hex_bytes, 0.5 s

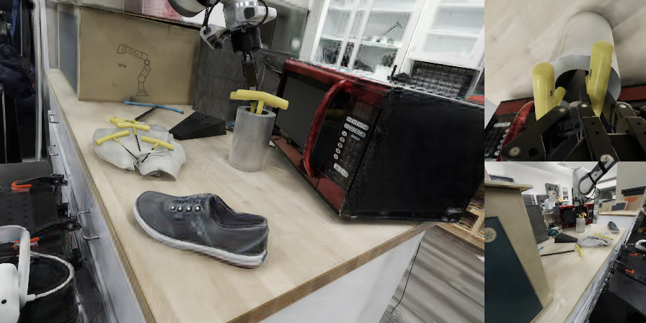R 54 122 758, 33 92 -19, 9 17 98, 19. Camera 307, 7 38 92, 98 -18 0

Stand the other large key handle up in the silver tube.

8078047F980080080097B
